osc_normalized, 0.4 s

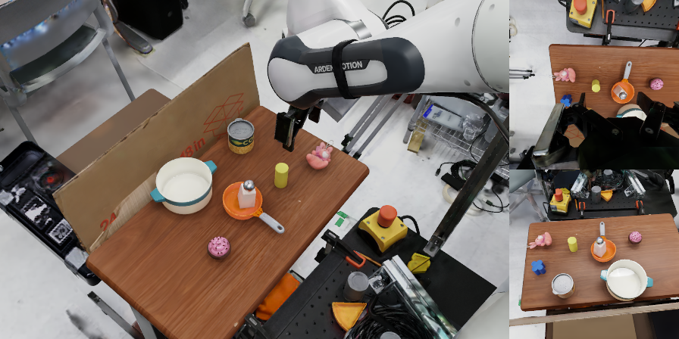R 476 -126 227, 0 0 -100, -14 99 0, 88. Camera 89 405 954, 43 -44 -79, -72 -70 0

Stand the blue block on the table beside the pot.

[0.424, -0.386, -0.335, 0.004, -0.005, 0.153, -1.00]
